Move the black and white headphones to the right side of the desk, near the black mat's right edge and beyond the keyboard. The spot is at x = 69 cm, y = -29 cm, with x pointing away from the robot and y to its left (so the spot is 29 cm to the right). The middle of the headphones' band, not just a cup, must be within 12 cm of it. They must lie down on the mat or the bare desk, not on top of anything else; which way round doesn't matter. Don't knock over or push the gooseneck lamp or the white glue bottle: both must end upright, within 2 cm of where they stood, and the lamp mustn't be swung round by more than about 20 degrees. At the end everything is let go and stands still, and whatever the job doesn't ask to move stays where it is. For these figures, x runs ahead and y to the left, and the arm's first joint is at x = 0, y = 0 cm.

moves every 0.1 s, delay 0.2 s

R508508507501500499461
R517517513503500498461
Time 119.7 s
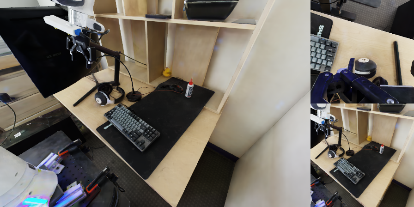C540 R408559391468594487413476543087e395463291

R526526520504500497464
R533532522504500497474
R535532521504499497485
R536532522504499497495
R536531524504499496500
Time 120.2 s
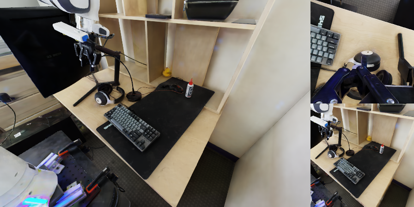C540 R416568398470595492413476543049e398464296

R535529525504499496500
R535530526505499496500
R535531526505498496500
R535531525505498496500
R534533524504498496500
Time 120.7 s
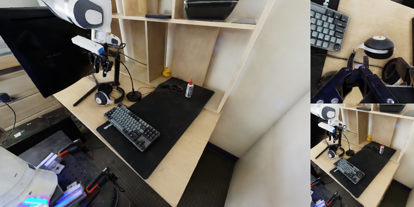C540 R426580406474597499412477542049e403467304

R534535525504499496500
R533535524504499496500
R531537524504498496500
R529538523504498496500
R527537521504498497500
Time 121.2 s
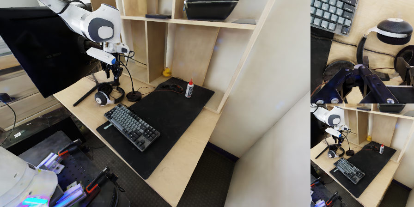C540 R436593413478597504411478541049e409471313

R522528516503498497500
R517524513502499498500
R512521510
R510519509502499499500
R508517507
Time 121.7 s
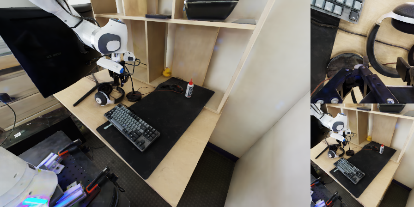C540 R441604417480598507411479540049e413476320

R507515507
R506513506
R506511507
R506510507
R505510507502499499500
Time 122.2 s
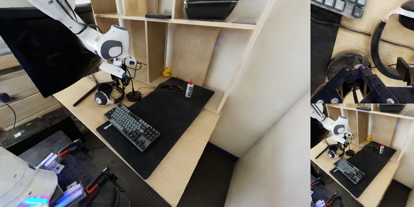C540 R442609418481598507411480540049e414478323

R505509506
R504506505
R503503504
R502501504
R502500504
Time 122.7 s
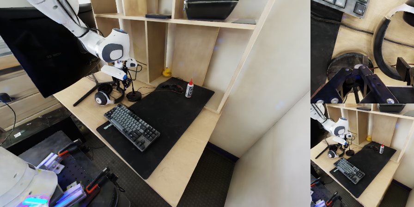C540 R443611419482598508411480540049e415479324

R502500503
R501500503
R501501502
hold
hold
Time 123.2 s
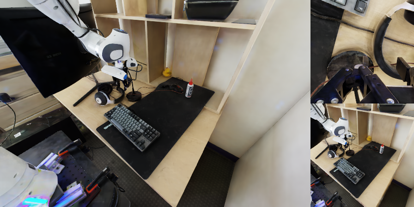C540 R443611420482598508410480539049e415480325

hold
hold
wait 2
R497514498500501501500
R492528498500503501500
R489541497500504500500
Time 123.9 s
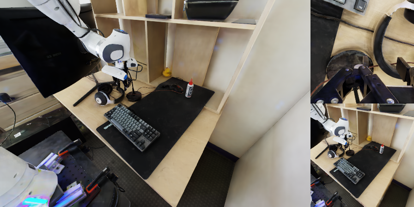C540 R443612420481598509410480539049e415481326

R486545496499503500500
R485542496499503500500
R487532497
R489524497
R490518497
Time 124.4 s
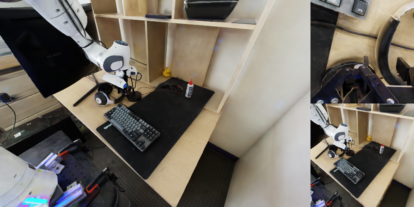C540 R440626420481598509412479542049e417486331

R491514497
R491511497
R491510497
R491509497
R491509497
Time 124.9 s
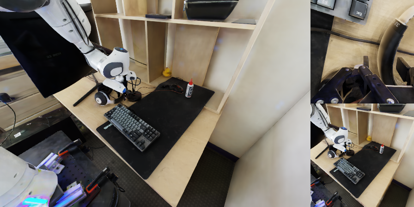C540 R439632420481598509412479543049e418489334

R491510497
R492507497
R493504497
R494501497
R495500498
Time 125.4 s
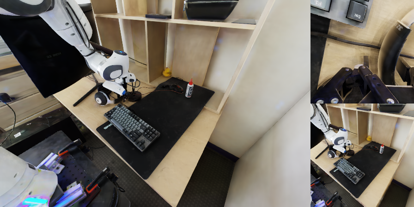C540 R438636419481598509412479543049e419490335

R495499498
R496499497
R498499497
R499498498
R500497498
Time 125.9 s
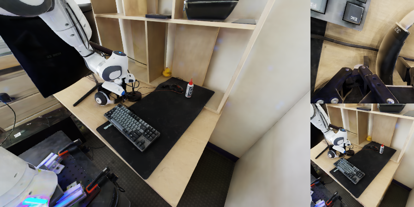C540 R436636419481598509412479543049e418490335

R500497499
R500497499
R500497499
R500498499
hold
hold
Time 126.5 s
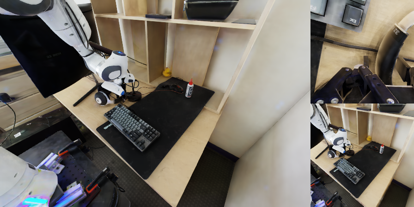C540 R436635419481598509412479543049e418490335

hold
R500501500500500500460
R501500500500500500460
R501500500500500500460
R501500500500500500464
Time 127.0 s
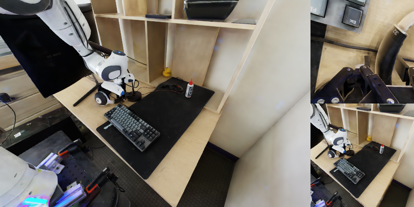C540 R436635419481598509412479543031e418490335

R501500500500500500474
R501500500500500500482
R501500500500500500482
R501500500500500500482
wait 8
R501492500
R501484500
R501468499
R500454497
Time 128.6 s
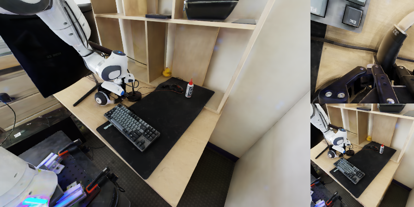C540 R437635419482598510412479543017e417488333

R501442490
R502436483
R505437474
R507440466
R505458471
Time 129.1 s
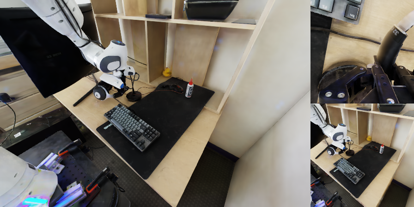C540 R439616417481598511413478544015e414481326

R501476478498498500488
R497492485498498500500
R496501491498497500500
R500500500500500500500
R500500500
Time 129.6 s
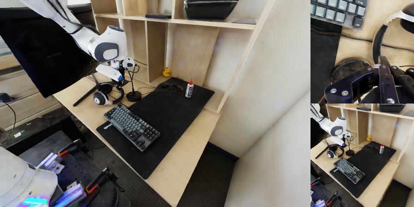C540 R441607412481598511413478545000e412474318

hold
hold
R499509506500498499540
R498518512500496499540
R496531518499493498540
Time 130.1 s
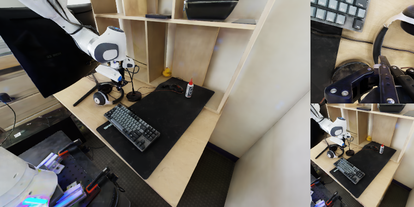C540 R440607412481598511413478545002e412475318

R496543525499490498537
R497543527500490498527
R497547527500491498518
R498546524500493498508
R498543522500494498500
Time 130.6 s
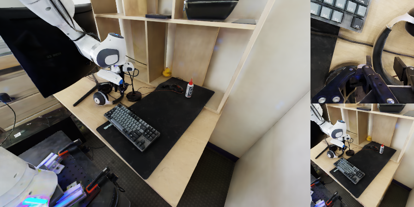C540 R438619415482598508410480539049e414480325

R498538520501495499500
R499527518501495499500
R499523515501496499500
R499520514501497499500
R499519513501497499500
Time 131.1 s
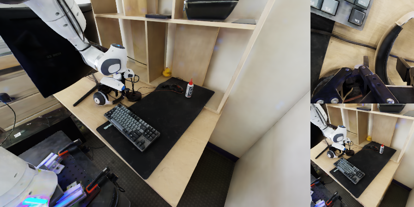C540 R437629418482598506409481536049e417486332

R499519512501497499500
R499518511501497499500
R499518511502498499500
R499517511502498499500
R498516511
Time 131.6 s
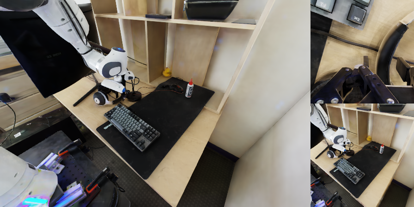C540 R436633418482598506409481536049e417488334

R498513510
R499510510
R500508510
R500507510
R500507510
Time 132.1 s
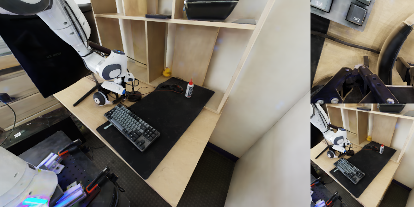C540 R436635419482598507409481536049e418490335

R499507509
R499506506
R500504503
hold
hold
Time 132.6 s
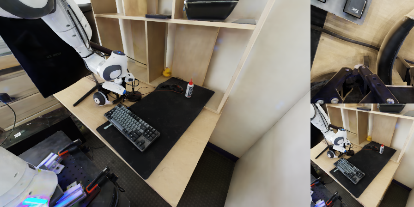C540 R436637421482598507408481534049e418492336

hold
hold
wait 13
R499499499499500500460
R499499499499500500460
R499499499499500500460
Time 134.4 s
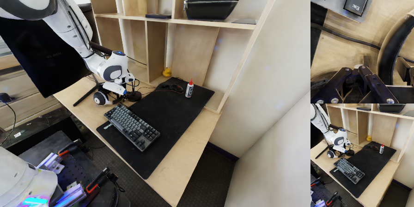C540 R436637421483598508408481534041e418492337

R498499499499500500464
R499500499499500500474
R499500498499500500480
R499500498499500500480
R499500498499500500480
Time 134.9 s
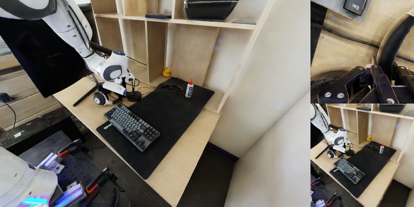C540 R436637421483598507408481534019e418492337

hold
hold
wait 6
R500497499
R500493499
R499486498
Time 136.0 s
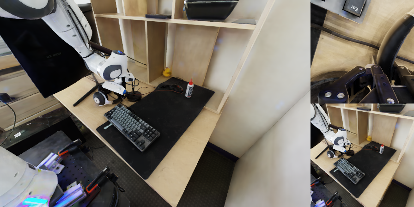C540 R436637421483598507408481534019e418491336

R499479497
R499474497
R499471497
R499477499
R499482501
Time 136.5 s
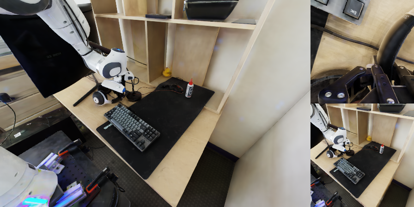C540 R436632419482598505408482534018e417489335

R499488503
R499491504
R499492505
R500492506
R500492506
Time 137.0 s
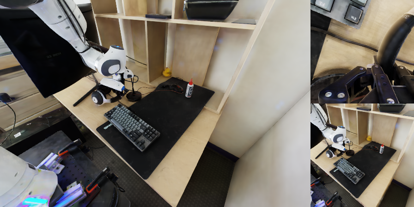C540 R435630418483598505408482534018e416487333

R499493505
R499496504
R498499502
R498501501
R498502501
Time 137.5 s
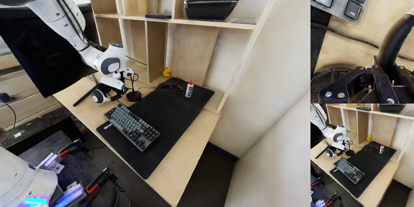C540 R436628420483598506408482534018e415486332

R498502501
R499501502
R500501502
R501501502
R501501502
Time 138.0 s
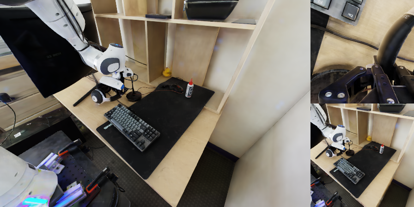C540 R435628420483598506408481534018e415486332

R501501501
R501501501
R501501501
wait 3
R500492498
R500483496
R501467490
R501453484
R505442469
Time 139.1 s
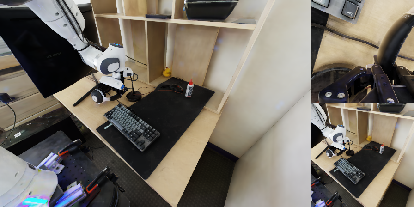C540 R436626420483598508408482535018e415484330

R509436456
R514446447499501501490
R517458443
R518469442499501502490
R511481456
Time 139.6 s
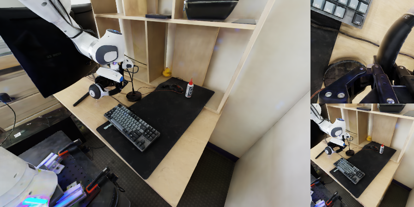C540 R441608409483598509409481536018e412474318

R511487459499501502490
R513490460500501502490
R517491456500501502490
R514491464
R517491464500501502490
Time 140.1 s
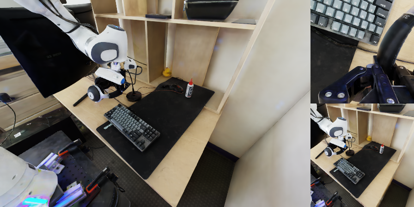C540 R448605395482598509410480539018e410469308

R518491463500501502490
R521492459500502502490
R516492468
R519491469501501502490
R523491470501501503490
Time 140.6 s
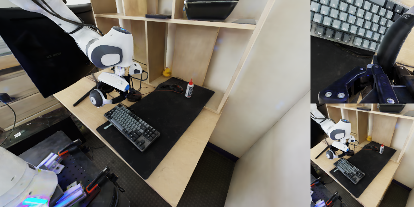C540 R456605383482598510412479542018e411468303

R529491468501501503490
R522492474
R526492477500501503490
R529492481
R535493481501501503490
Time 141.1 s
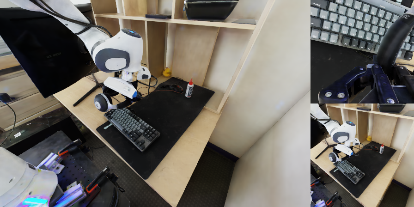C540 R466605373481598512413478545018e412467300

R529493487
R534495490500501503490
R538498493500501503490
R545499495500501504490
R537500497500500503490
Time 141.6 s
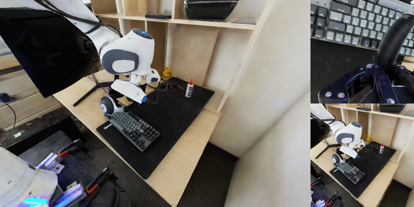C540 R476604367481597514415477547018e415468300

R540501498500500504490
R542502501500501504490
R548502502500501504490
R539501502500500503490
R541502503500500503490
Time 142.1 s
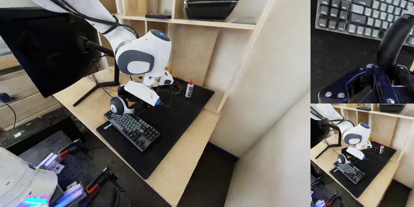C540 R490604366480597515417475549018e421471302

R543502505500501504490
R548502507500501504490
R539502506499500503490
R542503506499500503490
R544503507499501504490
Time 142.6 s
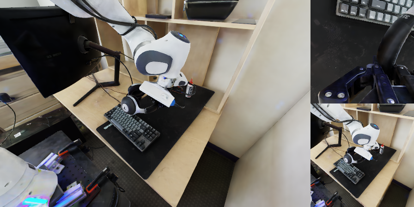C540 R504604366480597517418474552018e430476306

R549503508500501504490
R540502506500501503490
R542504506500501503490
R543505507500500503490
R549505508500501504490
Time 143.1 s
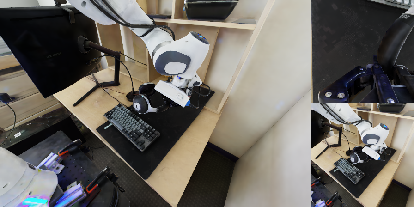C540 R518605368479596518420473554018e438484310

R539505506499500503490
R541510506499500503490
R542515507499500503490
R546518508499500503490
R536515507499499503490
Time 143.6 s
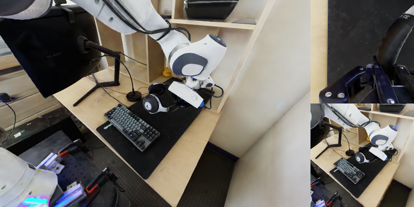C540 R533607369478596520422471555018e448494312

R534523506498499502490
R532529507498499502490
R532535508
R526542506
R520543505
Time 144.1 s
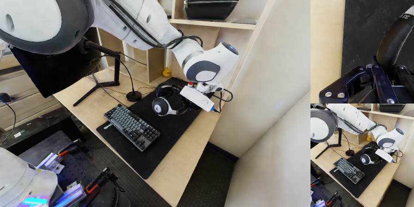C540 R544615371478596519422471555018e455506314

R513540505
R509533505
R506521505
R505516505
R503513504
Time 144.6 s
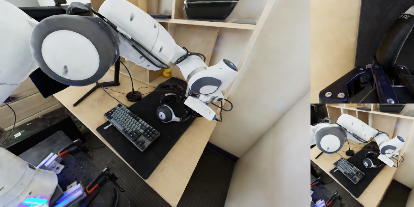C540 R548629371477596518422471556018e461519316

R502512503
R502513502
R502513502
R502515502
R502517503
